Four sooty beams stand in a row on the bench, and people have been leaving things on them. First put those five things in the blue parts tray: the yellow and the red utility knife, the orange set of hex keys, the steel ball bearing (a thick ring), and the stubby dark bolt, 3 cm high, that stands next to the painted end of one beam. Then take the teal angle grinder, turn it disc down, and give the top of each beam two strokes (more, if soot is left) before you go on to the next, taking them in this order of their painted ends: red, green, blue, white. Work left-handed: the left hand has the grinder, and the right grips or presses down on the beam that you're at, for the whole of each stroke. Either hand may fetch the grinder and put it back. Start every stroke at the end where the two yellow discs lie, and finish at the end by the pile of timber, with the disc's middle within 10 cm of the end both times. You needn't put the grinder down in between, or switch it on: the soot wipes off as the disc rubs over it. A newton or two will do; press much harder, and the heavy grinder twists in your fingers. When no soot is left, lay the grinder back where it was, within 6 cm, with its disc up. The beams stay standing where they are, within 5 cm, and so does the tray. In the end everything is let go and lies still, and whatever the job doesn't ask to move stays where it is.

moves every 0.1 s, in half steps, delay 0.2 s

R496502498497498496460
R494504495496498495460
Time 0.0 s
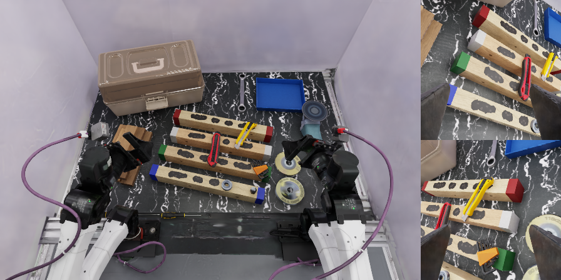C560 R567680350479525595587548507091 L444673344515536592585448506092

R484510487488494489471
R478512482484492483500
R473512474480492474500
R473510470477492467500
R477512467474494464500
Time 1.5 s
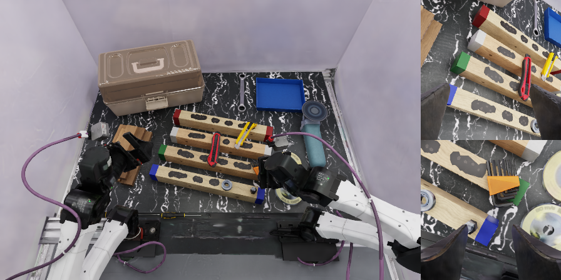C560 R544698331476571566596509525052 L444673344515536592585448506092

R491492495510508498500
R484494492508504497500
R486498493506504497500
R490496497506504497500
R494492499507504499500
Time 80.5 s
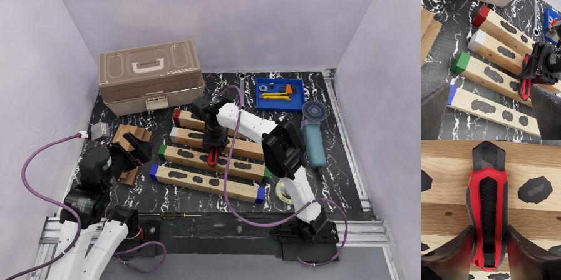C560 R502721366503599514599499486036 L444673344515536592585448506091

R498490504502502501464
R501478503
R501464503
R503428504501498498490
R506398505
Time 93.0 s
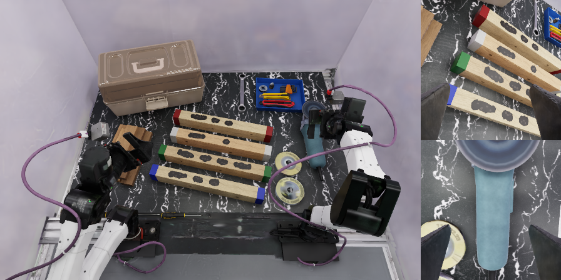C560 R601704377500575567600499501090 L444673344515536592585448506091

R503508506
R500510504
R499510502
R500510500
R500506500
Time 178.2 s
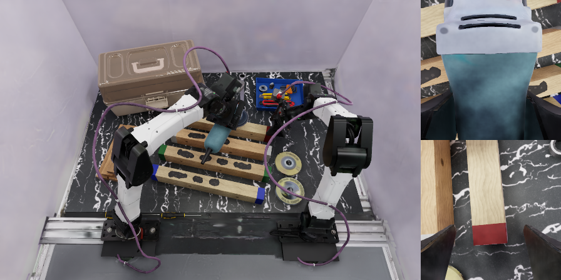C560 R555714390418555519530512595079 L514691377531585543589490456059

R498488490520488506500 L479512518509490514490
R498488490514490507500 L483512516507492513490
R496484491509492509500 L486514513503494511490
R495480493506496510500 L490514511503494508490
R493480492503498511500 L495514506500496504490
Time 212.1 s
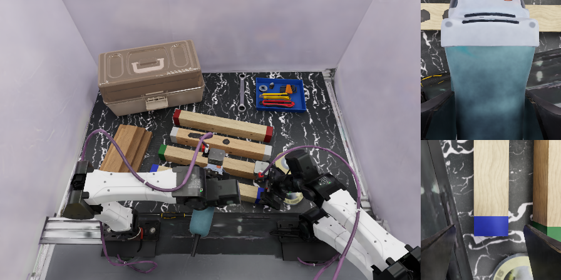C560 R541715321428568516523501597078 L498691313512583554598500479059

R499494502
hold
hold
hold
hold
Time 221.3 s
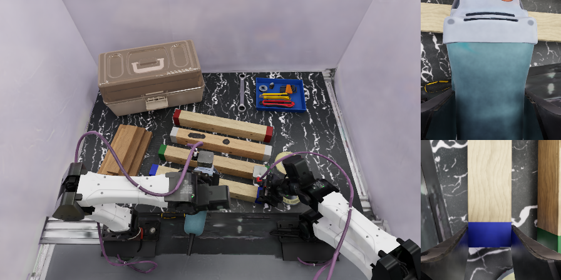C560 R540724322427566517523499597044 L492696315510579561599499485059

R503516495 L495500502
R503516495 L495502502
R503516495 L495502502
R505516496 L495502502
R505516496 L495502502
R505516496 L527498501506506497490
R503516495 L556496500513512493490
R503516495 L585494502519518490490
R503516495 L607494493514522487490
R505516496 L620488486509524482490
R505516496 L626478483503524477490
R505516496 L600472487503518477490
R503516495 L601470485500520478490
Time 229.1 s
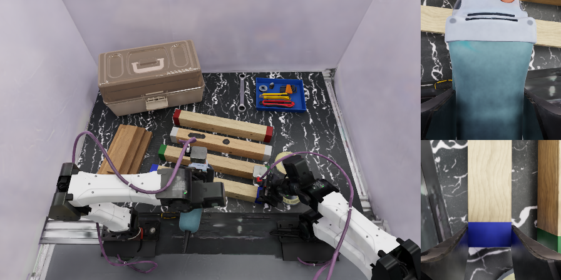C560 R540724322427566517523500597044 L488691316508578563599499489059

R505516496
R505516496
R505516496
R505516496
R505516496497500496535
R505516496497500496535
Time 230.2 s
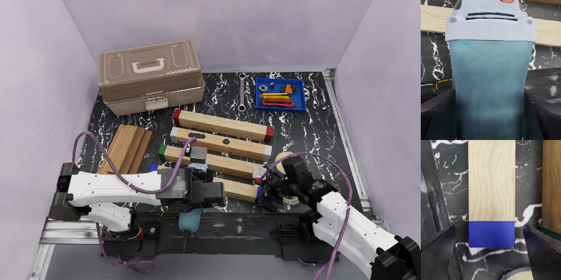C560 R541726322428567516523501597078 L487691316507578563599500489059

R504486497 L509498514
R506472497 L516498524502502496490
R514450503 L534496547503504495490
R519428512501500503500 L550494569505506491490
R514426516 L550492565505506491490
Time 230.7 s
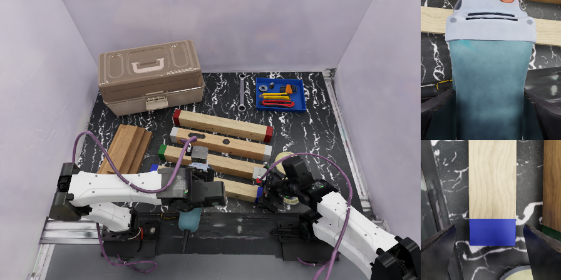C560 R542726321429568516523501597078 L488690317507578562599501487059

R511440526500494509500 L563488569507508488490
R509458534496490512500 L572482569507512483490
R507464542495492513500 L572482565506512480490
R503468558498490517500 L574480575507510479490
R497470566505486521500 L575476576508512477490
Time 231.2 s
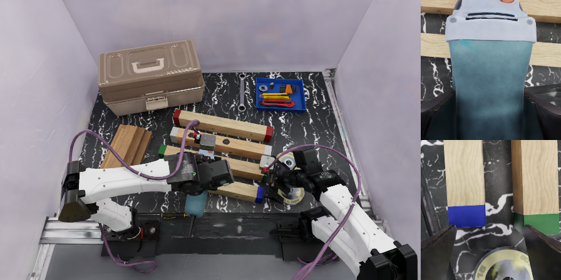C560 R547717329429568522528499596078 L493691328507578563599504485059

R497468580508488523500 L579474578508512477490
R497466591512488524500 L582472580509512475490
R499468597515490524500 L586468581509512473490
R499466597515490524500 L584466580510514472490
R494464571514490521500 L576464562511512470490
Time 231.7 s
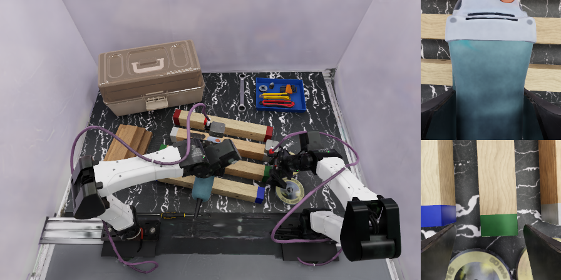C560 R550718342426564518527505596078 L498693340507578562598507481059

R492464563513492518500 L569462557511510470490
R491466556513492518500 L566460551510510472490
R492466562511494517500 L568458552510508469490
R494466563513494518500 L567458553510506469490
R493468555514494516500 L564458550511506467490
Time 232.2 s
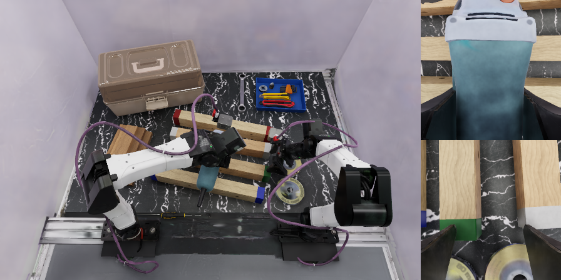C560 R552718353422560518525505597078 L502694347507578562597509477059

R494468546512494515500 L561456543512506468490
R493468544513496514500 L558456540512504468490
R492468541511496513500 L558456540511504467490
R493468539511496513500 L557456541511504467490
R495470540511496513500 L555458542511504467490
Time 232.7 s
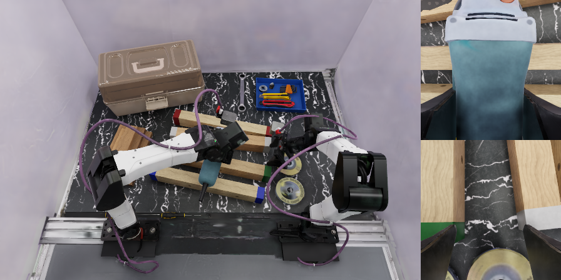C560 R552718359419557518524504597078 L504695351507579561596511475059

R495470540511496513500 L553458541512502468490
R494470533510496512500 L554456535512502468490
R495472531511496508500 L556454532511502465490
R495474522509498509500 L554452531511502465490
R493476512504498509500 L552452530512502464490
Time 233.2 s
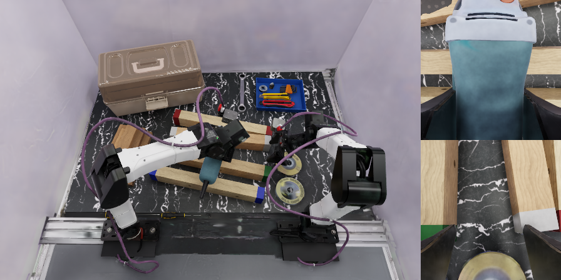C560 R552717363418554518524504597078 L504696353506579561596513474059

R493478510503498508500 L552452530512502464490
R492478507502498510500 L551454527513502466490
R493480505500498509500 L548454525514502469490
R493484501498498508500 L543456521512502473490
R495492497 L536460517511502474490
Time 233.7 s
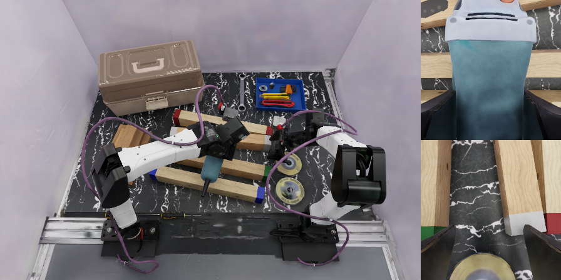C560 R552715366417553520523499597078 L506695354509579561596509474059

R497498494 L529466513509500478490
R499502493 L521472511509500482490
R500502496 L516474508507500486490
L510480507506500489490
L506488505504500493490
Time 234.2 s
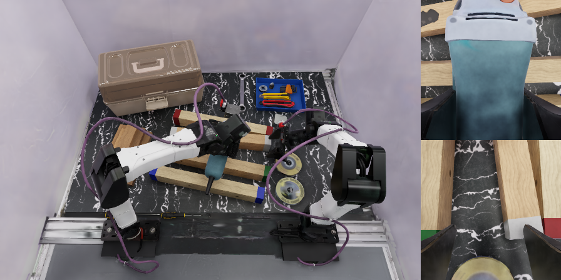C560 R552714366416550519522501597078 L510693356515576563596503473059

L505498503
L504504502
L503508499
L503508499
L503508499
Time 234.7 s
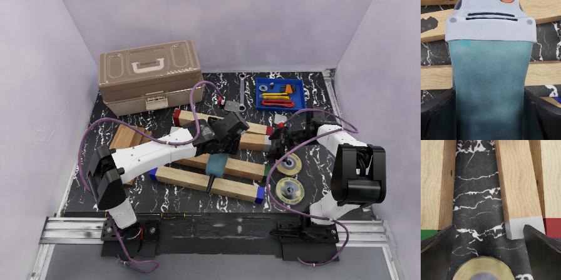C560 R552714365415550519522502597078 L511690357518574565596499474059

L503508499
L503508499
L503508499
L503508499
L503508499
R502512505504502497500 L529518493
R502522510505502498500 L557528487
R502532513508502497500 L582536482
R502534505 L577534486
R501542498 L586530487
R501544494 L580522490504492497490
R501552494 L584518495505490498490
R501544489 L563512501507488499490
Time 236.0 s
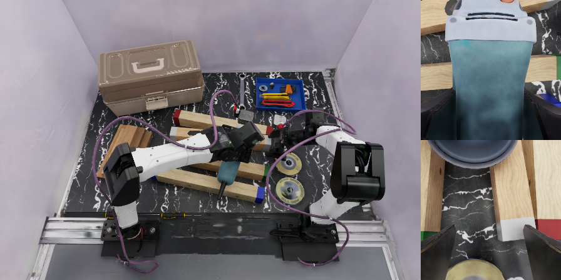C560 R552716368416549521522497597078 L521696352520576562595500469059

R500548487494502499500 L547514500507490504490
R502564479490502497500 L536516496506490505490
R502560474486502497500 L520510504507490508490
R504554466480502494500 L509504509508488506490
R507552465478504491500 L498500508506490505490
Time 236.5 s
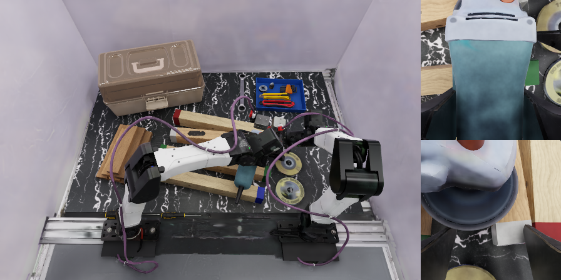C560 R551719370414545523521492597078 L535700350523576561595496470059

R507554465477506488500 L495498504506492505490
R509554466477506488460 L495496504506492505490
R510554464477506488460 L497496505507492504490
R507554461474506489460 L496506503505494503490
R506556454469506490460 L496520495500500500490
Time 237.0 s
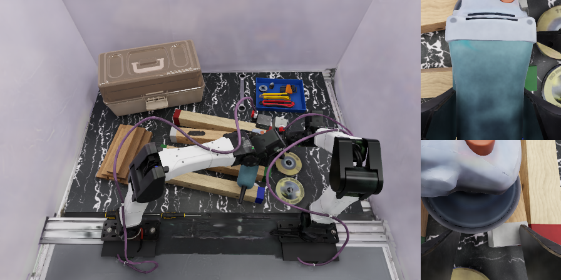C560 R551719371413544524521489597054 L536700352520574564596497473059

R506554454469506490464 L489526494
R503554447465504493481 L483532493499502497490
R507556452469506486500 L480538492496504498490
R509558453469506486500 L476536490494506499490
R506556454469504486500 L478518491493508496490
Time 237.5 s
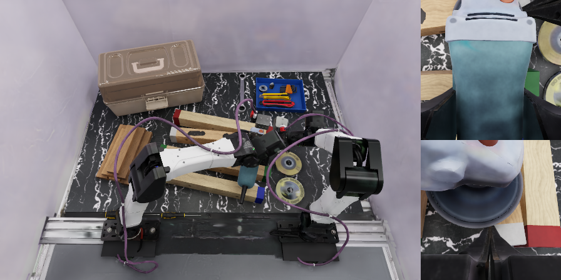C560 R551718372412542524521488597000 L536700352519573566597498475059

R506556454469504486500 L478502495494508495490
R506556454471504487500 L469500495494510495490
R506556454471504487500 L457498496493510496490
R506556454471504487500 L452496497493510496490
R506556454469504486500 L446492499493510496490
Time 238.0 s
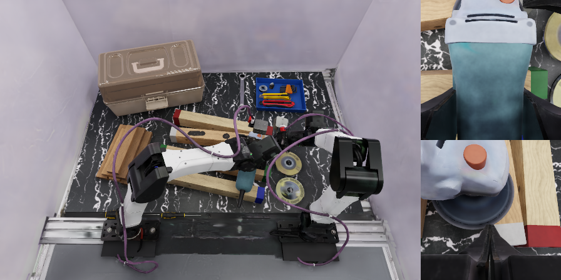C560 R551718372412541524521488597000 L535707352520573565596497474059

R506556454469504486500 L426496508493510496490
R506556454471504487500 L407498514496510495490
R506556454471504487500 L398500518496508495490
R506556454471504487500 L390504521497508496490
R506556454469504486500 L397506520496510495490
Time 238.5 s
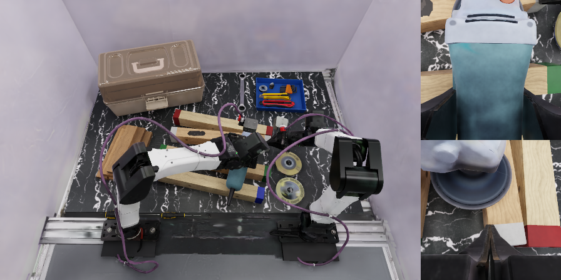C560 R551718372412541524521488597000 L526707353524574563595494471059

R506556454471504487500 L413506515497514492490
R506556454471504487500 L417506513497516489490
R506556454469504486500 L419508512497518489490
R506556454469504486500 L427508509498520487490
R506556454471504487500 L425508513498522487490
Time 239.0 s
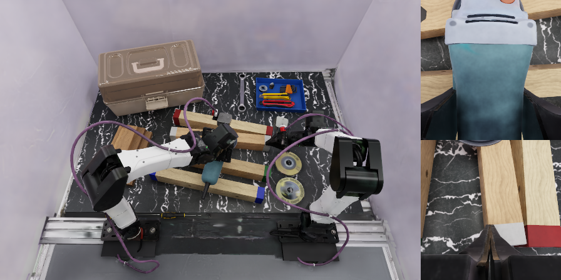C560 R551718372412541524521488597000 L505707359522574563596495472059

R506556454471504487500 L429508515499522486490
R506556454471504487500 L438506515499524484490
R506556454471504487500 L440506516502524483490
R506556454471504487500 L442504515505526482490
R506556454471504487500 L451502515506528480490
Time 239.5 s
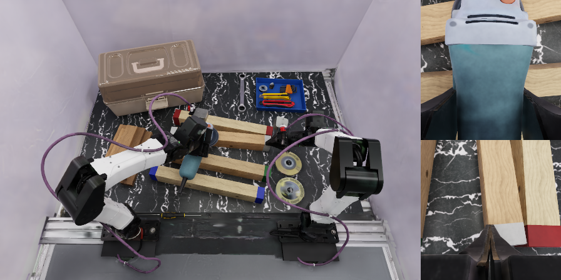C560 R551718372412541524521488597000 L486707363523574563596494471059

R506556454471504487500 L466504509505524482490
R506556454472504485500 L484506505502522483490
R506556454472504485500 L521478502505518482490
R506556454472504485500 L552450500506516480490
R506556454471504487500 L565428500507512479490
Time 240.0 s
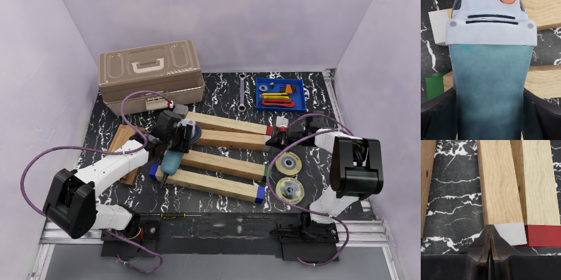C560 R551718372412541524521488597000 L471707367522574564596495472059

R506556454472504485500 L590422496506510480490
R506556454472504485500 L614422499506506480490
R506556454472504485500 L626434501506502480490
R506556454472504485500 L630462494501502485490
R506556454472504485500 L620492486497498489490
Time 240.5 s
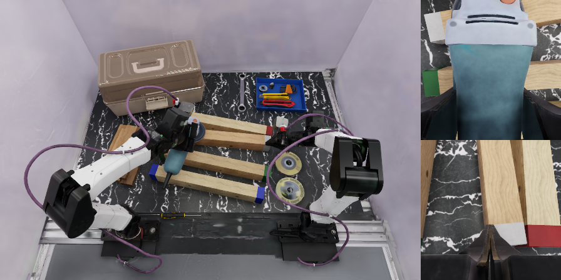C560 R551718372412541524521488597000 L478698365521574564596497471059

R506556454472504485500 L603508480494496495490
R506556454472504485500 L595514478493494496490
R506556454472504485500 L594510480495492497490
R506556454472504485500 L594502484499492497490
R506556454472504485500 L599498489502492496490
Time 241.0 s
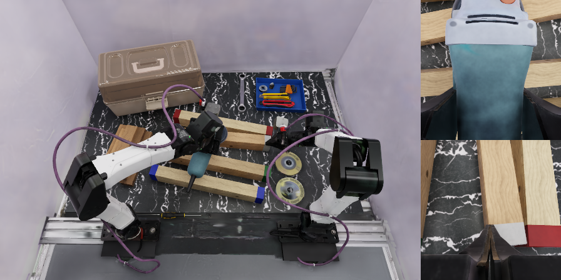C560 R551718372412541524521488597000 L498697360522575563595497470059

R506556454472504485500 L597498488505492496490
R506556454472504485500 L585502488504492497490
R506556454472504485500 L556506493503492499490
R506556454472504485500 L539512495501492503490
R506556454472504485500 L525516500502492505490
